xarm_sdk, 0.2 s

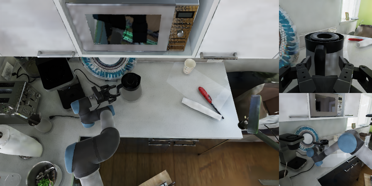R 746 157 148, 52 -83 -18, -85 -53 0, 59. Camera 176 0 1220, 46 0 -89, 1 -100 0
arm.set_servo_cartesian([745.6, 156.9, 148.4, 178.9, -79.7, -56.7])
arm.set_gripper_position(586)

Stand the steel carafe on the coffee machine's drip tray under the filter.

arm.set_servo_cartesian([755.5, 141.3, 145.0, 179.5, -80.0, -57.3])
arm.set_gripper_position(542)
